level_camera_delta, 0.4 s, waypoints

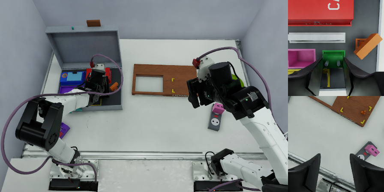R 200 686 390, -30 72 63, 90 0 44, 54. L -205 901 529, -1 73 68, 100 -3 5, 36. Camera 976, 0 87 49, 100 0 0

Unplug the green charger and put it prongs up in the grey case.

R500500500500500500501 L500496501501500499487
